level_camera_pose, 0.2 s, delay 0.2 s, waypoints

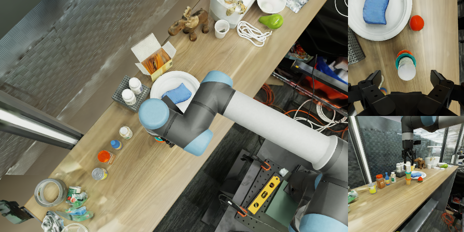R -49 969 154, 1 100 0, 67 -1 -74, 85. Camera 1146, 0 98 21, 100 0 0
R488742289501600500567499426085

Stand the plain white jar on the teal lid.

R488734289500600500567500425085
